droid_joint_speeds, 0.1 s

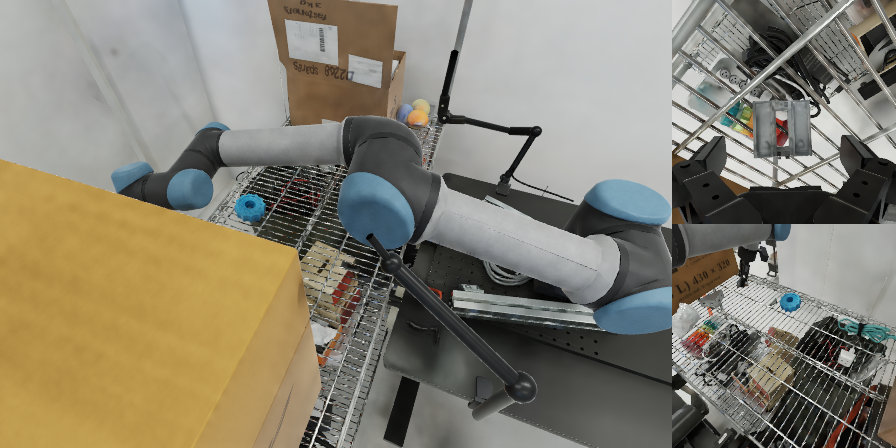R joints -175 -15 28 -87 -72 47, 803 277 22, -30 29 -91, -70 -71 0, 85. Camera 325 573 770, 22 -61 -77, -95 -33 -1

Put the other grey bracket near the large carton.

[0.00, -0.09, -0.03, 0.12, 0.00, 0.01, 0.00]
